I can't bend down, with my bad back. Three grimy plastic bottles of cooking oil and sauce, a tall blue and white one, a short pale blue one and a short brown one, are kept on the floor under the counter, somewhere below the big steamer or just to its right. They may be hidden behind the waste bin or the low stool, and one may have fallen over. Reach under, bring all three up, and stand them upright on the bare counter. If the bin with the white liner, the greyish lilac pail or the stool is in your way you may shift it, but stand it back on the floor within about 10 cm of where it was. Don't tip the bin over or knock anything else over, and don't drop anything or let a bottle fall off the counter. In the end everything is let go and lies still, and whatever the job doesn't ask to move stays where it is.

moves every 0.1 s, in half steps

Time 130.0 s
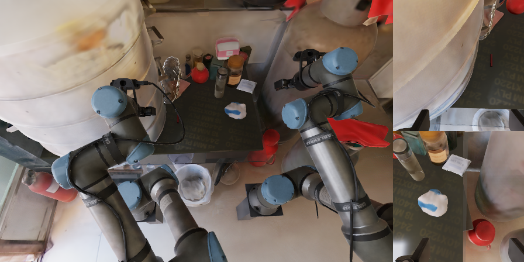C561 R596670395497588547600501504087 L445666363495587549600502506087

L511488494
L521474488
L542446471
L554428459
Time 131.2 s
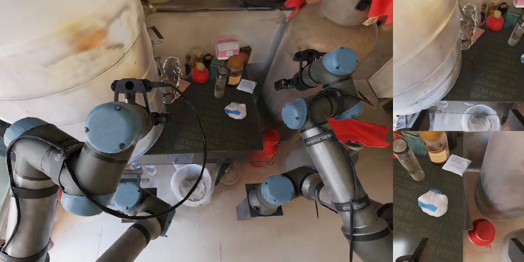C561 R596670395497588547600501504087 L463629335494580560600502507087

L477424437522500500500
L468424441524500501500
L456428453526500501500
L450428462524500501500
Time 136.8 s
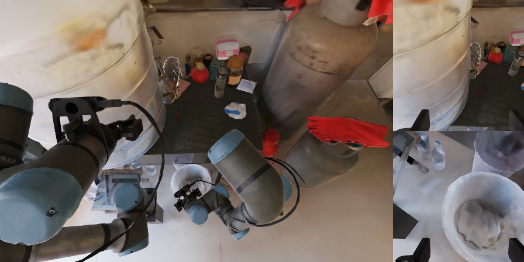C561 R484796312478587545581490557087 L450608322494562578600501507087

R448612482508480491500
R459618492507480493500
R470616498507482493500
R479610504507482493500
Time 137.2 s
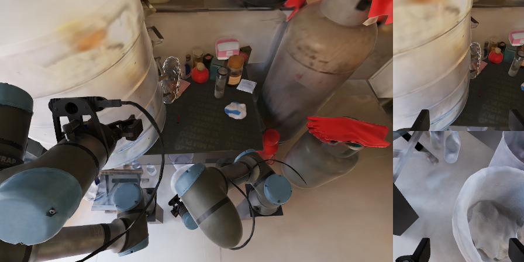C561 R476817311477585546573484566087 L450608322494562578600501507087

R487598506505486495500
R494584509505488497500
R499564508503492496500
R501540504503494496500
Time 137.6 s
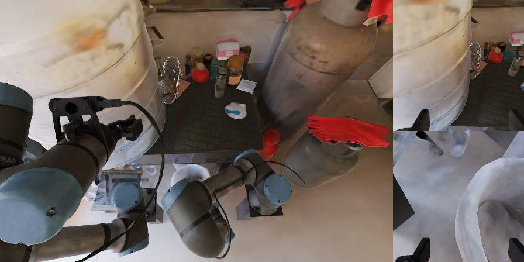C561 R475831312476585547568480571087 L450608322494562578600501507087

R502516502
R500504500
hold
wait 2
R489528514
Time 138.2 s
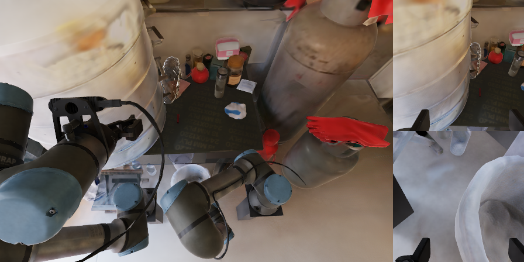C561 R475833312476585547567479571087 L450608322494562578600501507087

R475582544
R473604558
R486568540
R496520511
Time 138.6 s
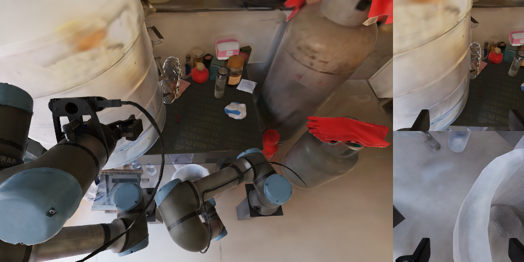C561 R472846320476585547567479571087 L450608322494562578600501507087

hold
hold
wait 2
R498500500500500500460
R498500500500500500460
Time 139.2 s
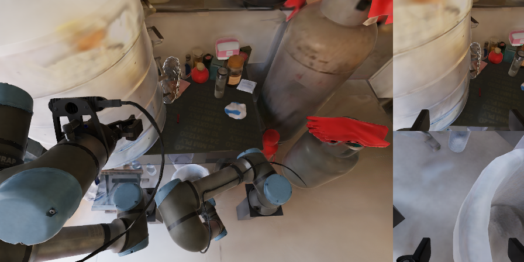C561 R472846320476585547567479571079 L450608322494562578600501507087

R500500500500500500460
R500498500500500500460
R500498500500500502460
R500500500500500502460
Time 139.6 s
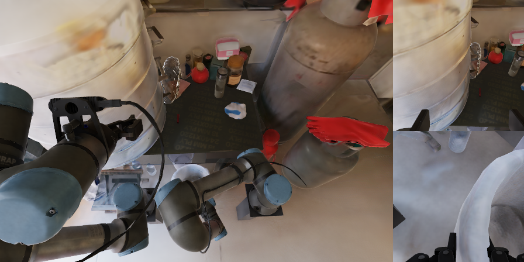C561 R471846320476585547567479571031 L450608322494562578600501507087

R500500500500500500469
R502502500500500498483
R502500500500500500490
R500500500500500500490
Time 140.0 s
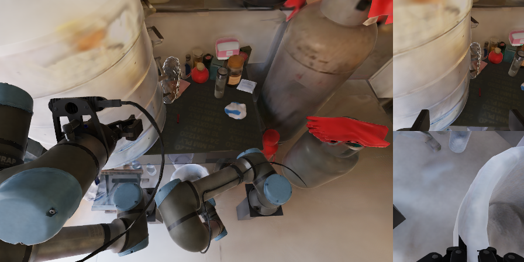C561 R471846320475585547567480571010 L450608322494562578600501507087

R500500500500500500490
hold
hold
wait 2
R500486500
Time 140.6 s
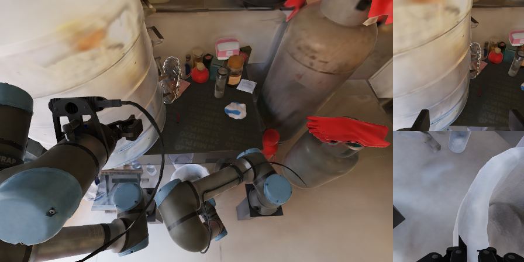C561 R472846320476585547567479571010 L450608322494562578600501507087

R500472500
R500454500
R500446500
R498462500
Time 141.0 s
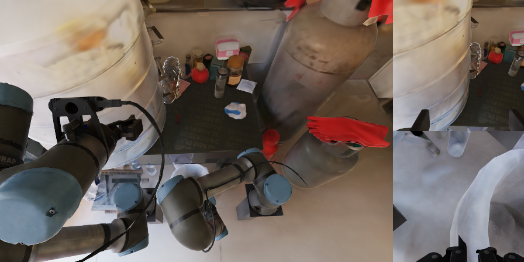C561 R472839320476585547567479571011 L450608322494562578600501507087

R498482500
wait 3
R500500492
R498504467498502500490
R497512432496504499490
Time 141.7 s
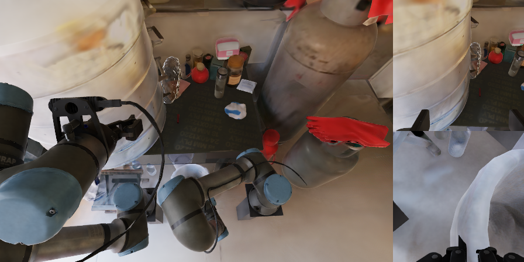C561 R472838317476585547567480571011 L450608322494562578600501507087

R499516396492508499490
R507518369492510499490
R516516348494514499490
R529514337496514497490
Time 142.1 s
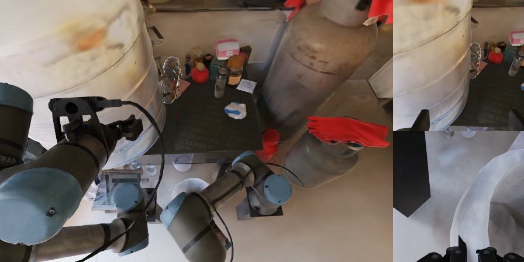C561 R474841293481587545572481567011 L450608322494562578600501507087

R544510333498516498490
R557504338500516498490
R567498348502516500490
R573494361504516501490
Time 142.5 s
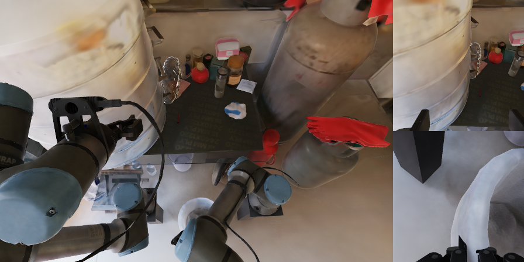C561 R484842264486587547578480559010 L450608322494562578600501507087

R571490381506514503490
R565490402507512503490
R554490429506510503490
R535492456504506503490
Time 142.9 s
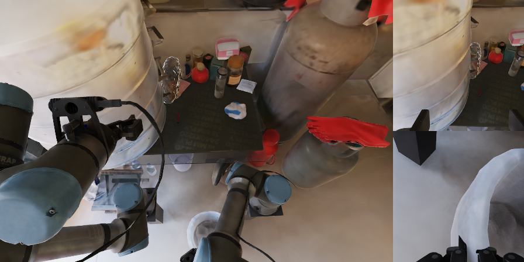C561 R496841248488585552583479552010 L450608322494562578600501507087

R516494481
R503498494
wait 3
R498512498
R498524498
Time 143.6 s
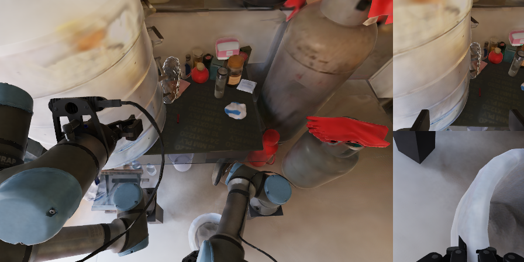C561 R497841246488585552583480552010 L450608322494562578600501507087

R500534500
R502534502
R502522502500500498540
R502508502500500498540
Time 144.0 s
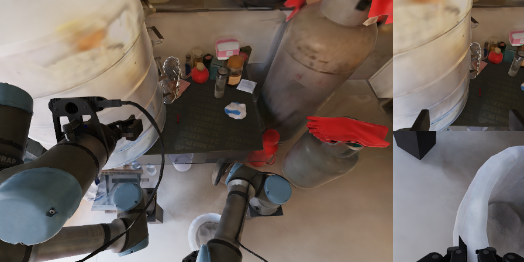C561 R497846246488585552583480552015 L450608322494562578600501507087

R502498502500500498540
R502496502500500500540
R497458507500500500540
R491420513500500500540
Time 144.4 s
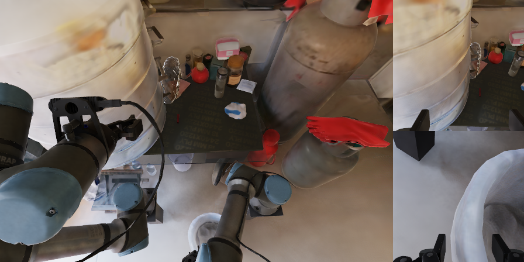C561 R496842247489585552583479552062 L450608322494562578600501507087

R475402534500500500531
R464412552500500500519
R455420565500500500508
R456418563
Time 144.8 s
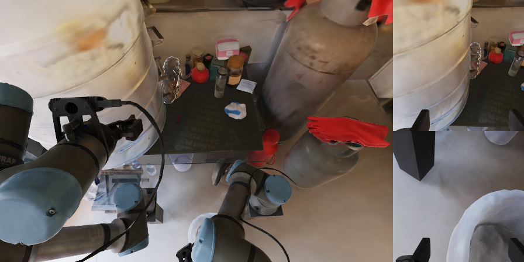C561 R491827254489585552583479552087 L450608322494562578600501507087

R472448541
R488478518
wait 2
R498502512502502502500
R486500544511508506500
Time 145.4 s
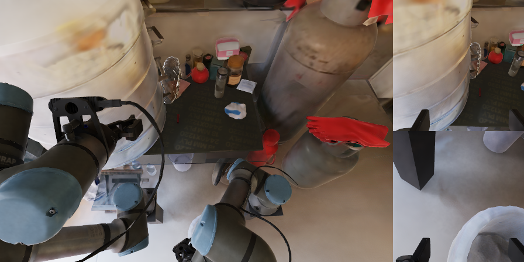C561 R487821261488584553583480551087 L450608322494562578600501507087

R469496590526514515500
R454490634539518522500
R448482665548518527500
R445470685555518531500
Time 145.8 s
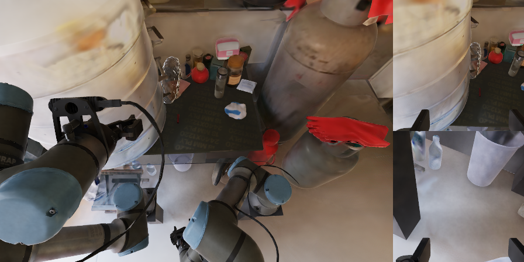C561 R479818285484566573591481537087 L450608322494562578600501507087

R445460691559514534500
R446452687559506534500
R448450675557498531500
R452450658554492527500
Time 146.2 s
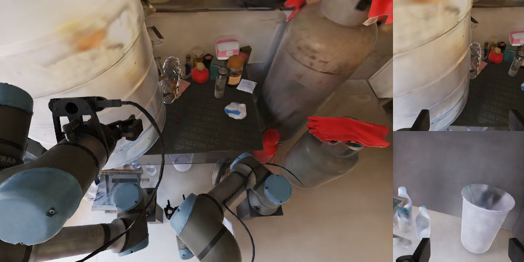C561 R469809319476531592595489528087 L450608322494562578600501507087

R454458636547486521500
R460470613538482515500
R465484589528480511500
R471494568521482508500
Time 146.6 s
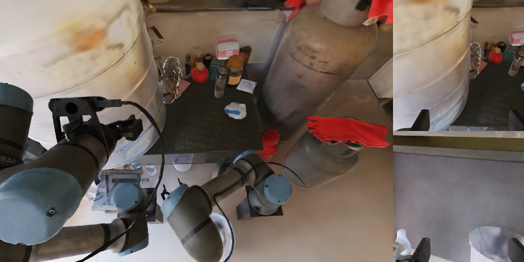C561 R462804337465507593593490535087 L450608322494562578600501507087

R479500549515484505500
R489502528508490501500
R496502511
hold
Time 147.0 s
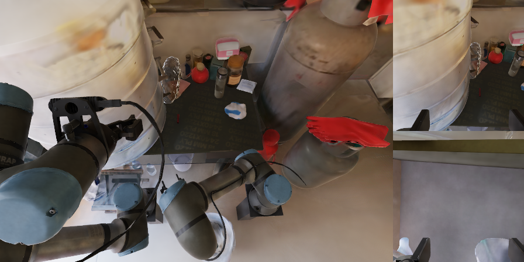C561 R459804344458501591590490542087 L450608322494562578600501507087

hold
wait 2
R491506506502498500500
R480510508502496500500
R471514511504494503500
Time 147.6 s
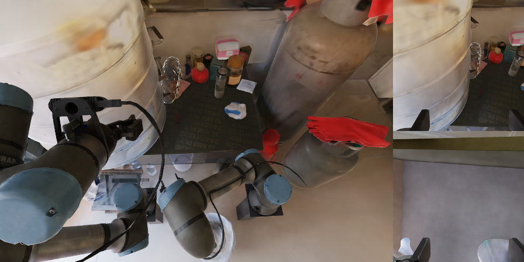C561 R457805345457500590590490543087 L450608322494562578600501507087

R471514511504492503500
R471514511504492503500
R480510508
R489506504
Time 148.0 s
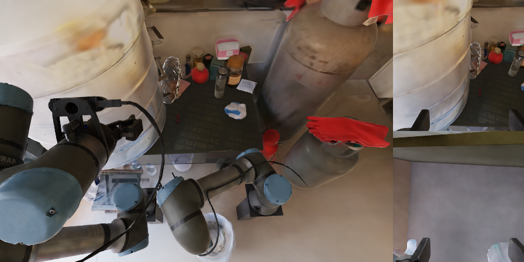C561 R453807346453498588588490546087 L450608322494562578600501507087

hold
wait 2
R498500502
R498502502
hold
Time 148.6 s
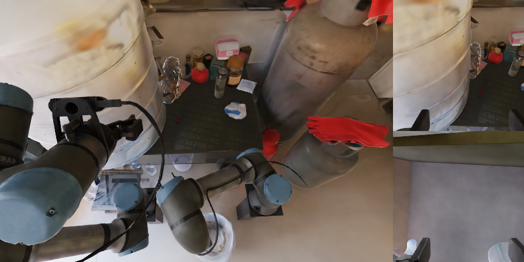C561 R452808347453497588588490546087 L450608322494562578600501507087

hold
R498500500
R498502500500498502500
R498502502
hold
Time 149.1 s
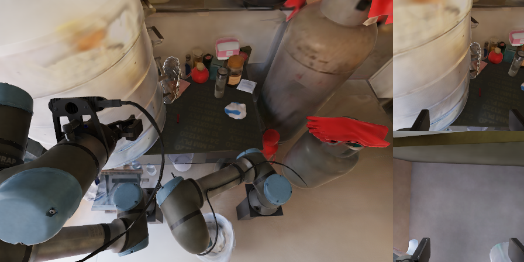C561 R452808347453497588588491547087 L450608322494562578600501507087

R498500502
hold
R498502502
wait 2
R498500502
hold
R498502502
hold
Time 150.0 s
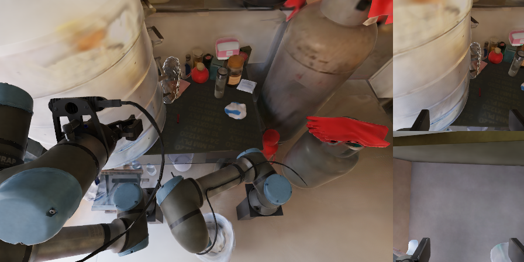C561 R451808347453497588588491547087 L450608322494562578600501507087

hold
R489508504502496500500
R480514508502494500500
R475520512502492500500
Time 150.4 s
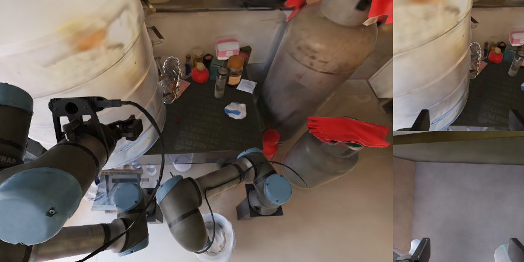C561 R450810348451496587587490549087 L450608322494562578600501507087

R477520512502494500500
R477520514502492500500
R477520514502494500500
R484512507
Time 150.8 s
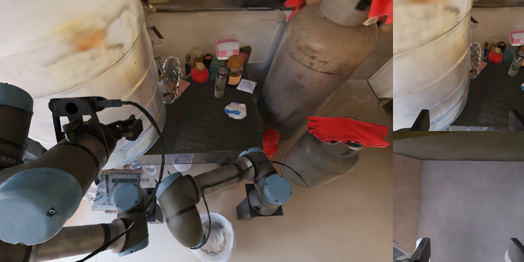C561 R445814350447495585584490553087 L450608322494562578600501507087

R486514508500496500500
R484518509500494500500
R479524512500492500500
R479524512500494500500
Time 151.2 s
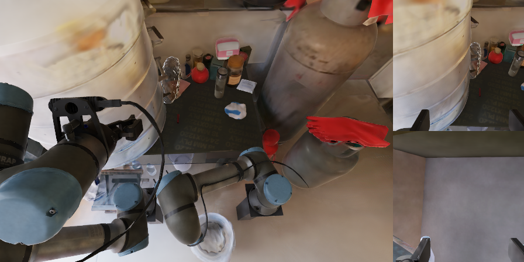C561 R442817352444495582582490556087 L450608322494562578600501507087

R481522513500494500500
R479524512500494500500
R481524513502492500500
R482522511502494500500
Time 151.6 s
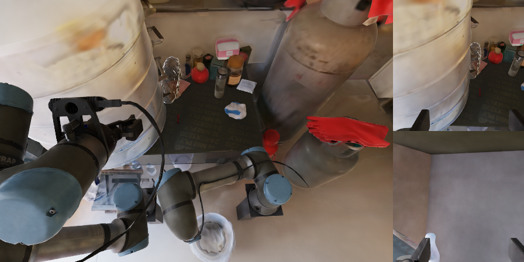C561 R438821354440495580580490559087 L450608322494562578600501507087

R484522511500494500500
R484524511498494500500
R485526513498492500500
R486526512500494500500
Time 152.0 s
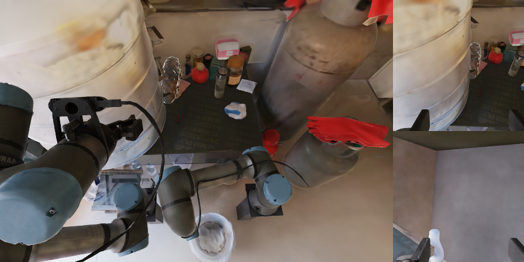C561 R436825356437495578578490562087 L450608322494562578600501507087

R486526512500494500500
R486528512498494500500
R485528513498492498500
R486524512498494498500
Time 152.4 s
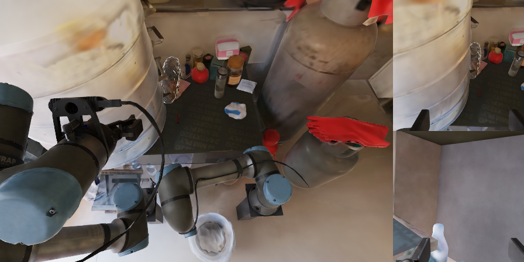C561 R433830358434496575575490566087 L450608322494562578600501507087

R488526512500494498500
R490526510498494500500
R490530512498494500500
R490530512496494499500
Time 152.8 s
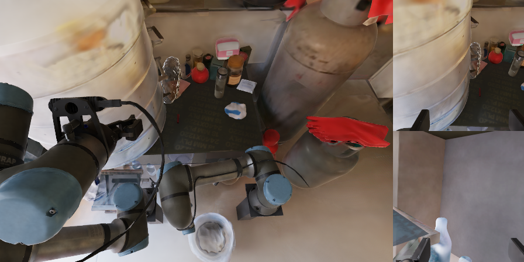C561 R431834360431497572572491568087 L450608322494562578600501507087

R490530512498494500500
R490530512498494500500
R490530512498494498500
R490528510498494498500
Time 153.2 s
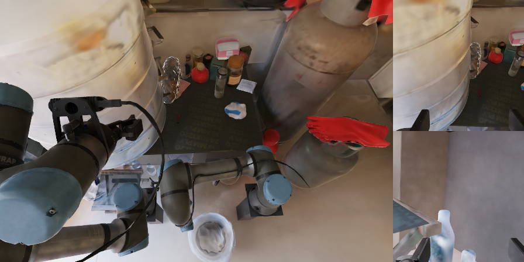C561 R429841362428499569569491572087 L450608322494562578600501507087

R494526511496494497500
R494528509496494499500
R496530511496494499500
R494532511496494499500
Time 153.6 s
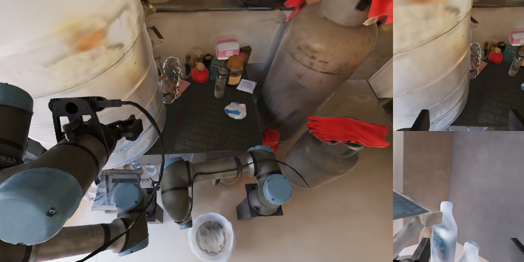C561 R428846364425501567566492574087 L450608322494562578600501507087

R494532511496494497500
R494532511496494497500
R496532511496494497500
R496528511
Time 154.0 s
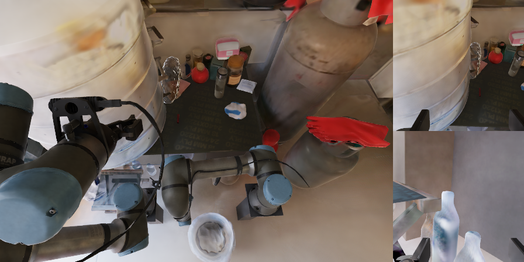C561 R427851366423503564563493577087 L450608322494562578600501507087

R496528509496496499500
R499530508496494499500
R500532510494494499500
R500532510494494497500
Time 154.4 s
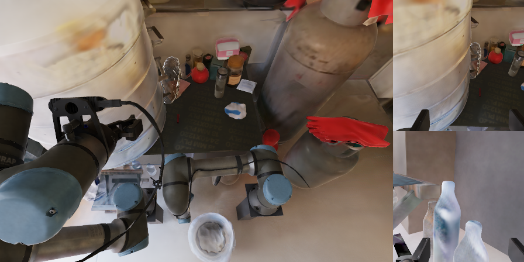C561 R426856368421505561561494579087 L450608322494562578600501507087

R500532510494496497500
R500532508496494497500
R499530508
R499526508496496499500
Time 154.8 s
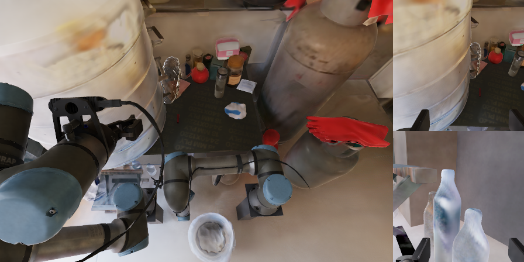C561 R426862369419508558558496581087 L450608322494562578600501507087

R499520506
R501518506496496499500
R503518505
R503518505496496497500
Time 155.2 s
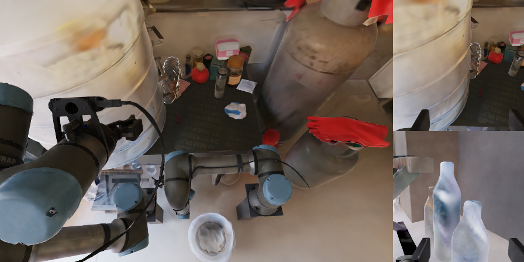C561 R426866370418510556556497583087 L450608322494562578600501507087

R502516502
R501514504
R499512504498498500500
R501512504
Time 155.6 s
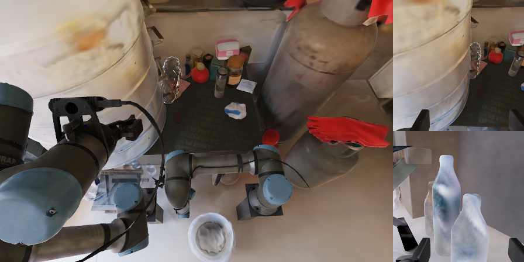C561 R427868371417511555555498583087 L450608322494562578600501507087

R502512502
R502510502498498500500
R502510502
R501508504
